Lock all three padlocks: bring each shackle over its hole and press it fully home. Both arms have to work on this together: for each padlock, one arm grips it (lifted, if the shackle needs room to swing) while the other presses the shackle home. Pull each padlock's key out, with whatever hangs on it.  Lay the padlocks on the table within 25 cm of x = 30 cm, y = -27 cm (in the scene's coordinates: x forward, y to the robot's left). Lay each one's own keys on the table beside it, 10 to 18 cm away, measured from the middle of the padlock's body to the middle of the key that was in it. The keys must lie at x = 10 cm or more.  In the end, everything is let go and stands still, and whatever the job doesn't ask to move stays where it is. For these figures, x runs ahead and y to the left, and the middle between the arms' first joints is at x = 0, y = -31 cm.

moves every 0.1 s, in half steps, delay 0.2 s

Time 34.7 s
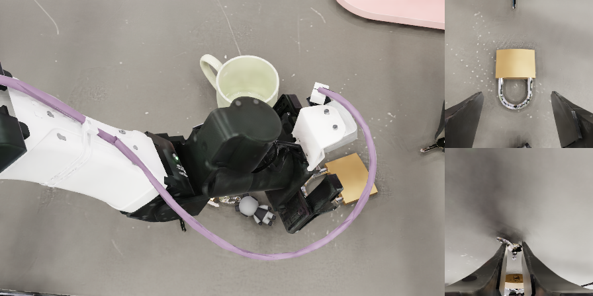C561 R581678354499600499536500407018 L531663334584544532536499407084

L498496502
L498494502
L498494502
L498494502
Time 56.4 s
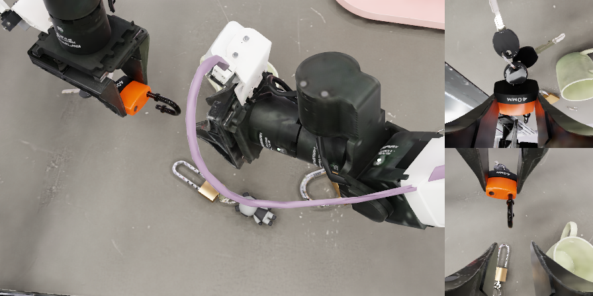C561 R490637343416523548548492587040 L468643350500600498549501587043

hold
hold
R500504502
R500504502
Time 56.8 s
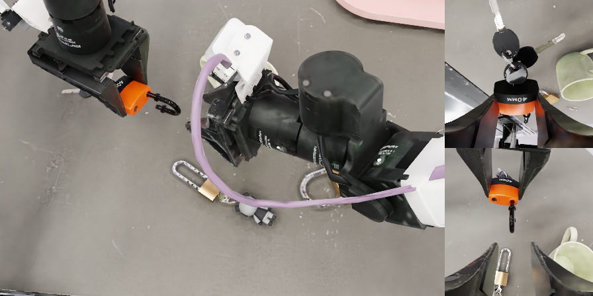C561 R490636343415521548548493588040 L468643350500600498549501587043

R500504502
R500504502
R500504502
R500504502
R500504502
R492510505504500498500
R486514507506500496500
R469518516510500495500
R454512527512500497500
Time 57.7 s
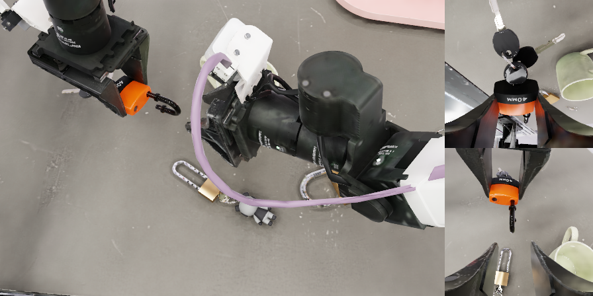C561 R489638342415523547547494588040 L468643350500600498549501587043

R446498536514502503492
R447488542512504505492
R464480531491508517482
R479474522472514528488
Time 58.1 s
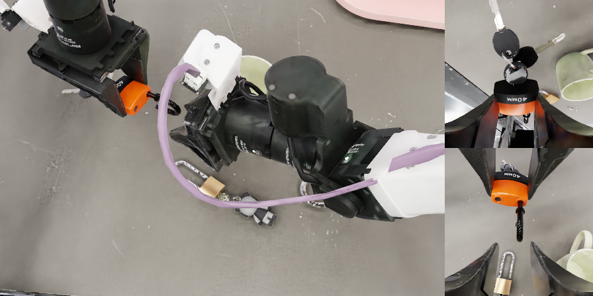C561 R482644345415526546546493589033 L468643350500600498549501587043

R491474511445520542488
R497478508425524549495
R496478504412526556500
R496478502406526561500
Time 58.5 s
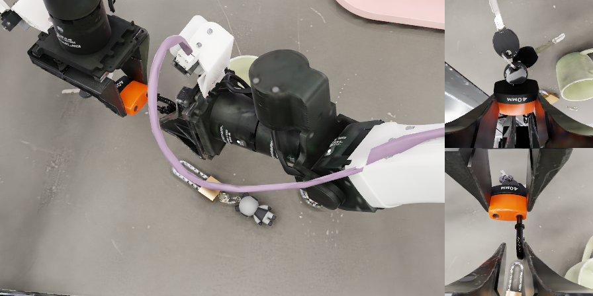C561 R480643345415524547551515585018 L468643350500600498549501587043

R496478498404524563500
R496478494402522563500
R498476494404522563500
R500476496406520563500
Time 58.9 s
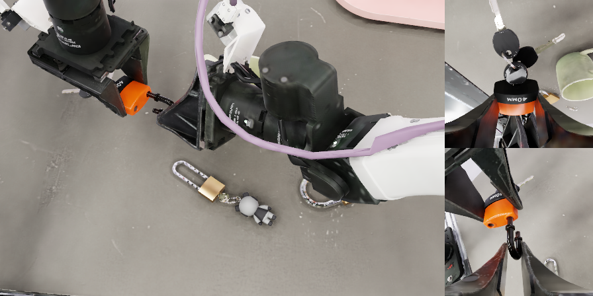C561 R480642346416524549552561559017 L468643350500600498549501587043

R502476498412520558500
R504476500416520556500
R504476502433516547500
R504478504447514540500
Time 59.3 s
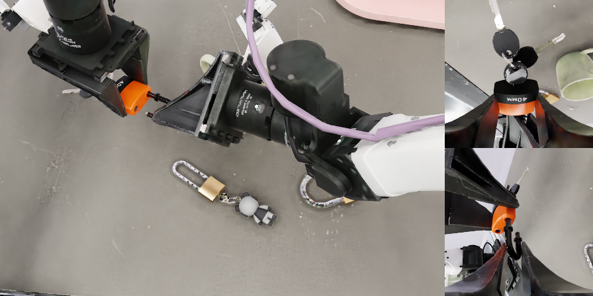C561 R480641345416525548538591519017 L468643350500600498549501587043

R504480506468510528500
R507482508483506519500
R507484508495504512483
R507486508501502510483
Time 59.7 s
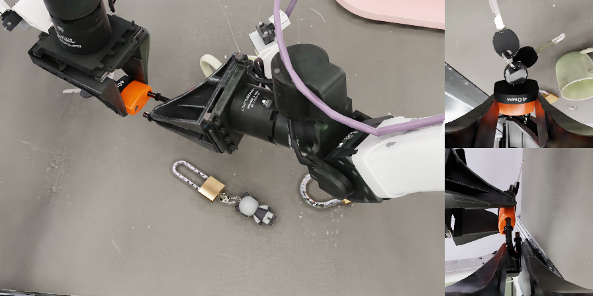C561 R480640345415525547526596495017 L468643350501600498549501587043

R507488508503502508489
R509496507502502504494
R509496507502502504494
R507496508502502502494
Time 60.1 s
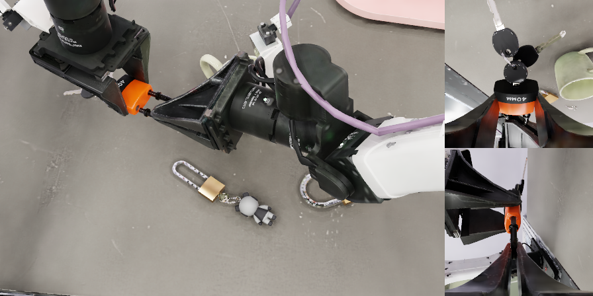C561 R480639345415523547523597494007 L468643350501600499548500587042

R504498506 L496500496
R502498506 L496500496
R495500508 L494500496
R485502513 L494500496
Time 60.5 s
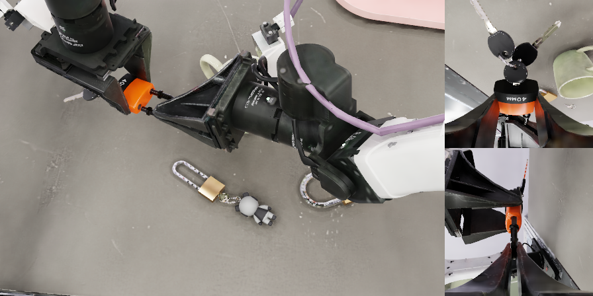C561 R480639345414522547522597495007 L469643351502600499548500587042

R483502515 L494500496
R479502516 L496500494
R483500513 L500500494
R487500511 L500498494
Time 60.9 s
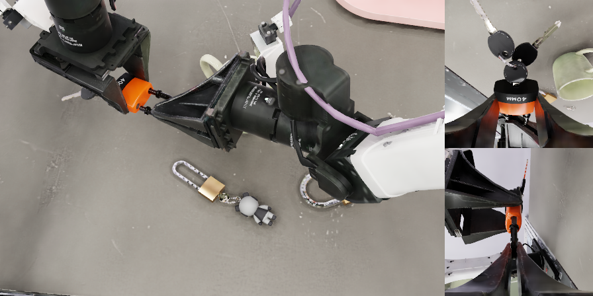C561 R479639346414520547521598496007 L468643351500600500548500588042

R489500509 L501498492
R489500509 L501498492
R491500509 L501498492
R489500509 L502498494
R491500509 L502498494
R494498506 L502498494
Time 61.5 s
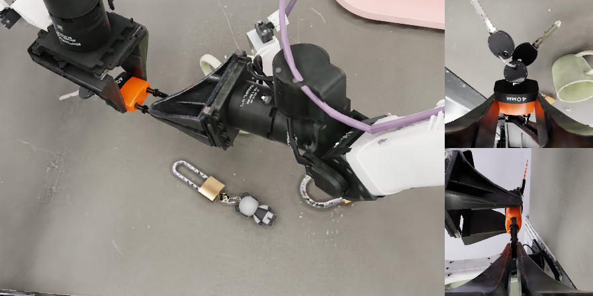C561 R478639346414520546521598496007 L468643351500600500548500588042

R499500508 L503498492
R501500508 L503498492
R501500508 L505498492
R500500506 L505498492
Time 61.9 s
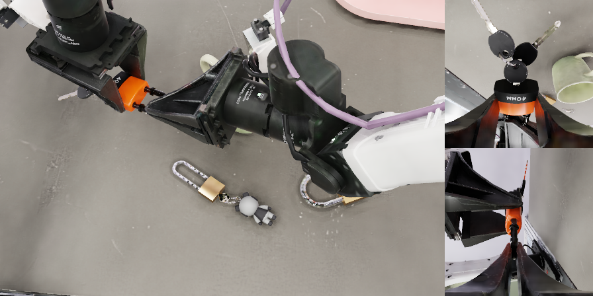C561 R477639346414521546521598495007 L467643352499600501547500588042

R502500506 L506498494
R503500508 L506498494
R503500508 L506498494
R502498506 L506498494
R502500506 L506498494
R502500506 L506498494
R499500508504504498494 L508498493
R495500510506504498494 L509498491
R491502513508502495494 L511498491
R487504517508502495494 L515496489
R489502517502504500494 L517496489
R491502515496506504494 L519496487496502494490
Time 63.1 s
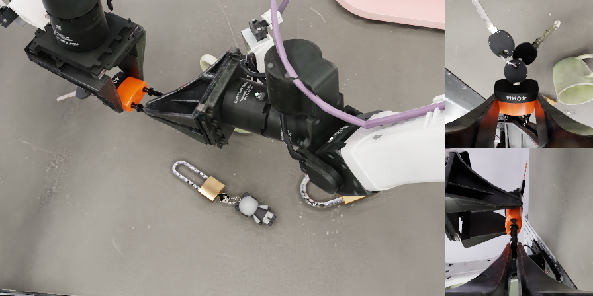C561 R476639347414522546522597495007 L466643352497600501547500588042

R495500512489508509494 L525494484493502490490
R497500512483510511494 L527494484493502490490
R497500512479512514494 L527494484493502490490
R497500512477512514494 L529494484495502490490
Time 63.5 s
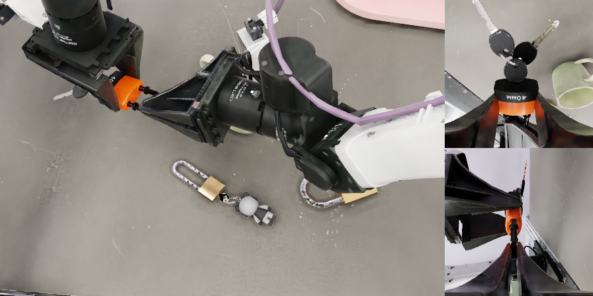C561 R475640347414522546519597489007 L465643352495600502547501588042

R499500510483510511494 L525494488495500490490
R503500512489508509494 L524494492497500490490
R503500514498506504494 L526494494497500488490
R503500516506504500494 L528494496499500488490
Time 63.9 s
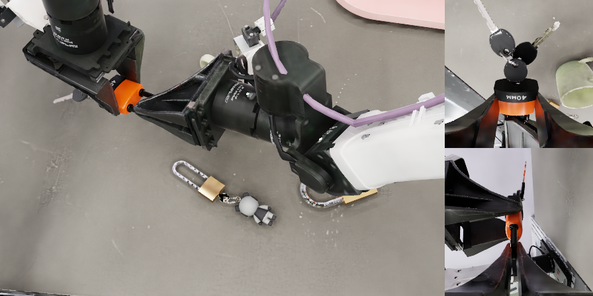C561 R474640346414523545518597485007 L465643350494600500548503588042

R503500516514502495494 L528494496499500488490
R503500516522500492494 L528494496499500488490
R501500516523500490494 L530494496499500488490
R501500518522500492494 L530492496499500488490
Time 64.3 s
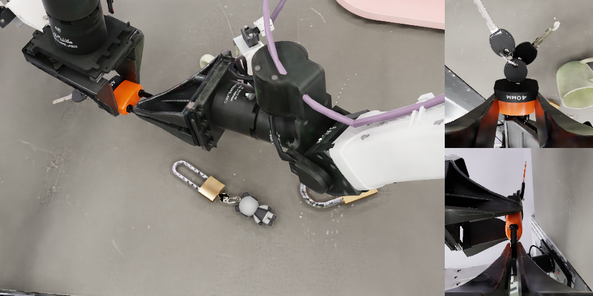C561 R474640346414523545519597487007 L465643350494600500548503588042

R499502518514502497494 L532492494497500488490
R497502518506504500494 L532492494497500488490
R499500516504504502494 L530494492497500488490
R501500514 L530494492497500486490
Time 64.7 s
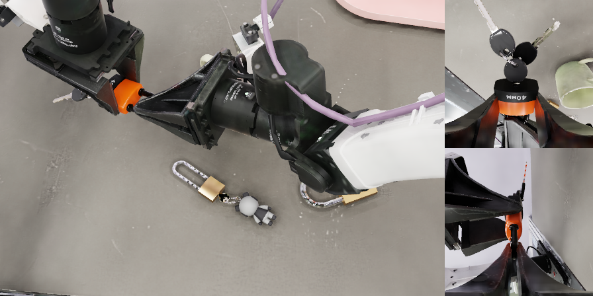C561 R474640347414522546519597489007 L465643351494600501548502588042

R509500509 L526496494495500486490
R514498505 L520496497495500486490
R528494500502504502528 L520496497497500486490
R540490493502504500528 L518498499495502486490
R572484475502502498525 L516498499497502488490
R592474441500492498500 L502502522508500495490
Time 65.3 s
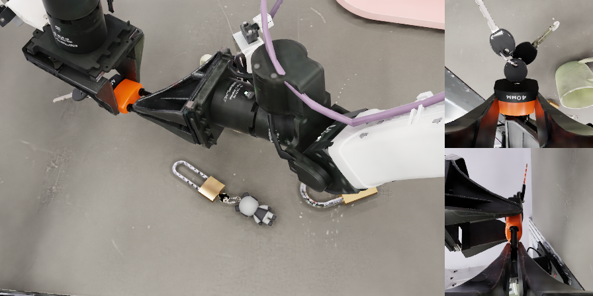C561 R475640350417523550520597489032 L467643348498600496549505587042

R575488429515484485500 L478526554521506507490
R547508432530478470500 L459550575529514514490
R504554444550472444500 L433588601536524524490
R483596451563470423500 L415616626544530531490
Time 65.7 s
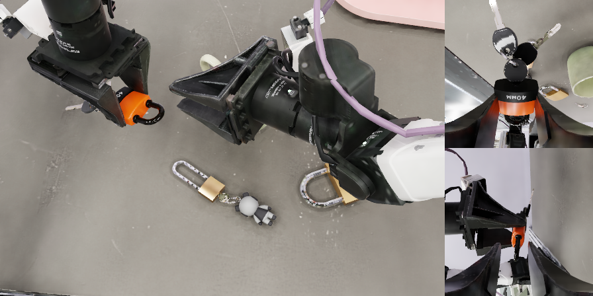C561 R488633348420520557521598495034 L468643345501600492553506584042

R469610454574466411507 L410634639547530537490
R464610466582464406507 L416638640549530537490
R467604480585462404511 L448622612546524529490
R469600484585462404506 L472606588544514523490
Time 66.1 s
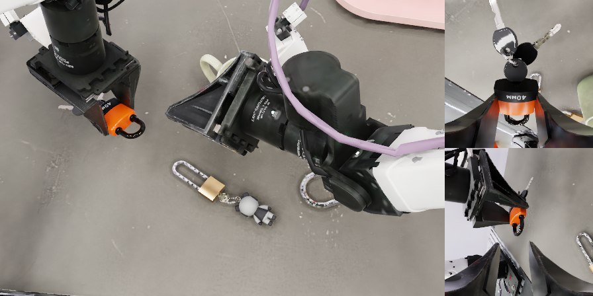C561 R484645345425532559554580525040 L459660352490599497566508575042

R471600486583460404510 L489580569539504517490
R471598486581458404506 L498562560537498513490
R481580487565462421510 L502542558535496512490
R487556487548468440506 L496530556533494510490
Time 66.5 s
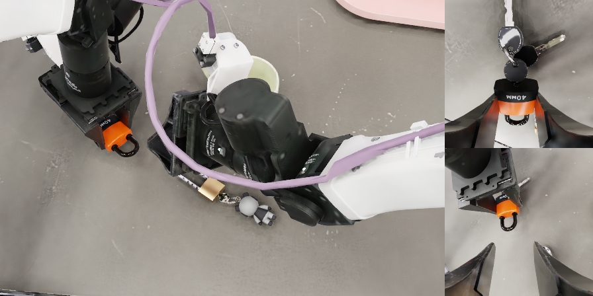C561 R478658345434540564575533557051 L458674354486599503572508569042

R495528488530476464508 L488520559531490510490
R495512486517480481505 L482518559529488510490
R493508480505482492500 L482516559529488510490
R490512475500482496500 L482516557527488510490
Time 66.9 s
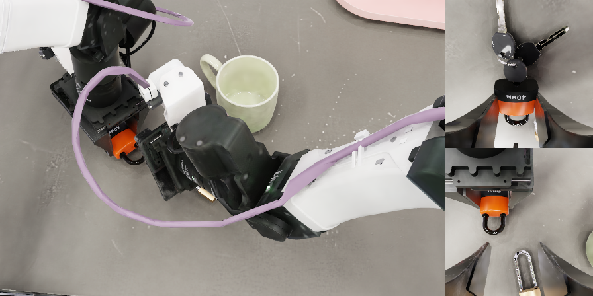C561 R478664347440543568576501565060 L459676354486599505573507568042

R488512473498482498500 L480516556527488510490
R486512471496482500500 L480516556527490510490
R486512471496482500500 L482514553525490510490
R488512473494484500500 L483514547523492508490
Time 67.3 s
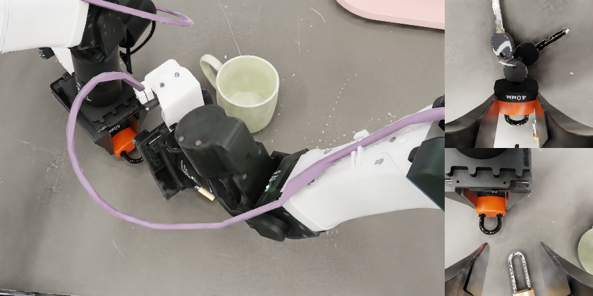C561 R478664347441543569575498566061 L459676355485599507572506569042

R492512478494488500500 L487512543521494507490
R497510486496492500500 L489510537517496507490
R501508492 L492508529512496505490
R502504496 L495504520508498501490
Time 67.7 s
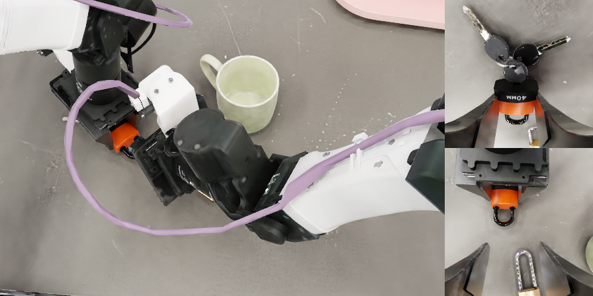C561 R477665344437544564571499570061 L458677358482597513571504570042

L499502514
L500500506
hold
hold
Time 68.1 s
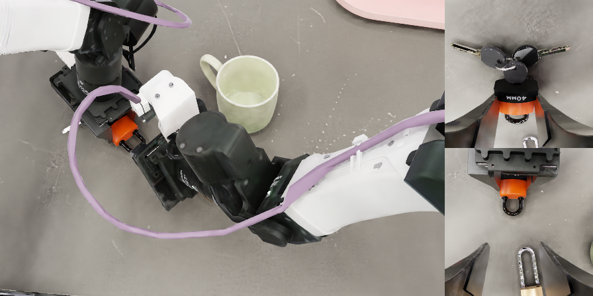C561 R477665343436544563570500571061 L457678361480596517570502571042

L502500496
L502500496
L504500496
L504500496
L504500496
L502500496
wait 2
L502500498498500500515
L502498498498500500515
R489506511 L494498504494500494514
R478512524 L485494513491500491500
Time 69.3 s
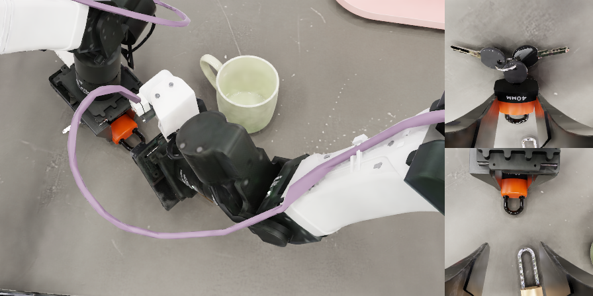C561 R477665343436544563570500571061 L458678360481597516570502572054

R459520539 L476494524485502485500
R448518552 L470494532483504483500
R446510554 L472492532483506483500
R463500541 L483492517487506489500
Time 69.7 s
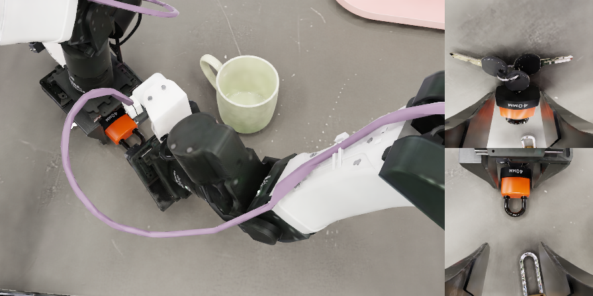C561 R472670346437546563570499571061 L455679363489599509568500573055

R472500536 L489492511489508493500
R476502532 L491492509492508495500
R474504534 L489494513492506495500
R476506532 L487494513492504495500
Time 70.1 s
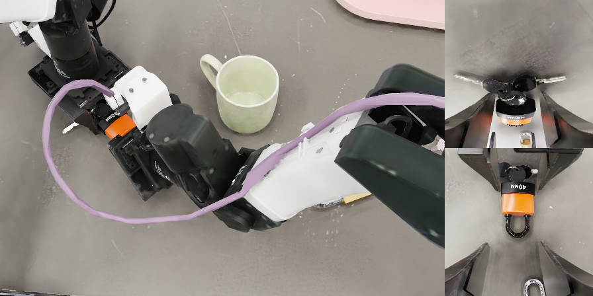C561 R468672350437545563570499571061 L453679366497600503569500572055

R480500527 L487494513494504496500
R482498525 L489494509
R482498525 L490494507
R484500525 L490494507500504506500
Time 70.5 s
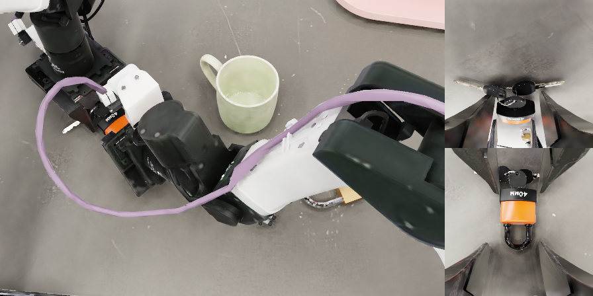C561 R465675352437545563570499571061 L452680367502600498569500572055

R486502525 L491494509502504506500
R487496521 L493494509502502506500
R491494519 L493494509502502506500
R495494516 L493494509502500506500
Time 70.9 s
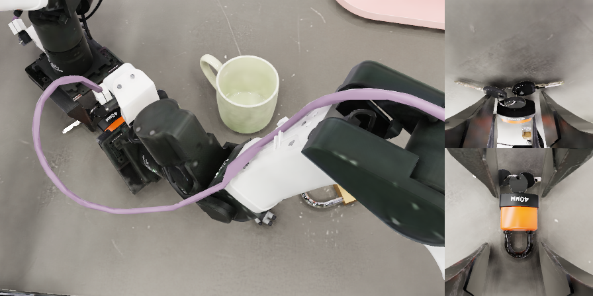C561 R464676354437545563570499571061 L452680367502600498570500571055

R495494514 L494496504
R495494514 L496496500
R495494516 L498498496
R497494514 L500498496
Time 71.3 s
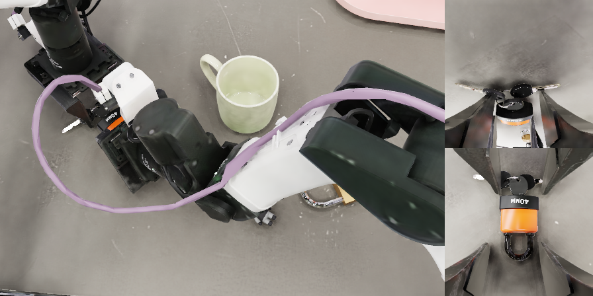C561 R463676354436544563570499571061 L451679368500600499570501571055

R499496508
hold
hold
hold
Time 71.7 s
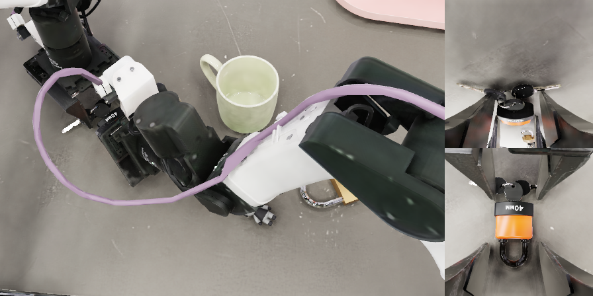C561 R463675356436544563570500571061 L451679368500600499570501571055

hold
hold
R500500500498502500460 L502498500500500500460
R500500500498502500460 L502498500500500500460
R500500500498502500460 L502498500502500500460
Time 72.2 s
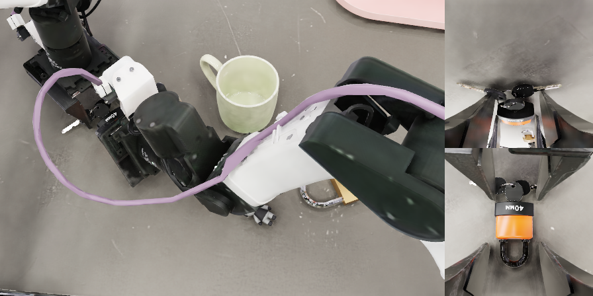C561 R463675356436544563570500571051 L451679368500600498570502571045

R500500500500502500468 L502498502502500500472
R502500500500502500468 L502498502502500500472
R502500500500502500468 L502498502502500500472
hold
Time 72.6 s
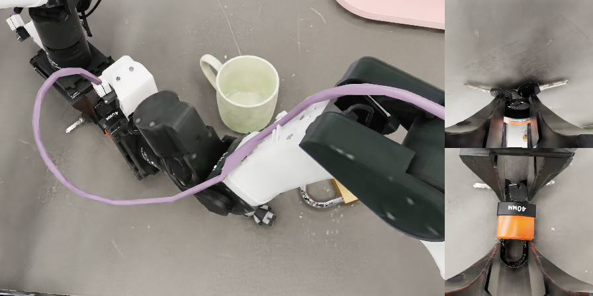C561 R463675356436544563570500571033 L451679368499600498570502571030

hold
L500498502
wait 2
L500498504
L493500509
L485498515
L476498526
L464498535
L455500545
R504506500 L445504550
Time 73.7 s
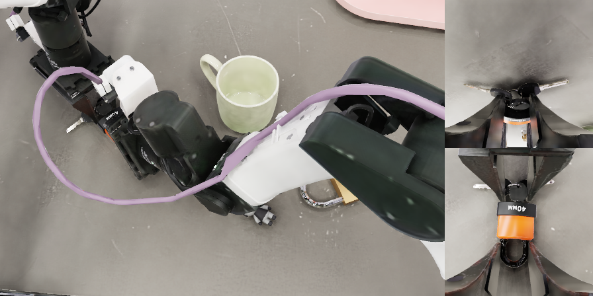C561 R463674356436543564571500571033 L450678368501600498570501572030

R506512496 L430508559
R508514493496498494490 L415508572502504506490
R508516493496498494490 L398502587507504510490
R508512495 L392498586503504510473
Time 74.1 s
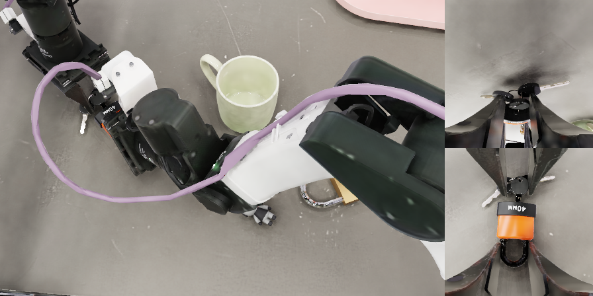C561 R462674356436542564571501571033 L446677374504600497569499572028

R502494496500498500529 L420512558494506506477
R504488494500498500529 L446522534490508501477
R511464489500498500528 L470528508488508499477
R515436485 L484526495488506499490
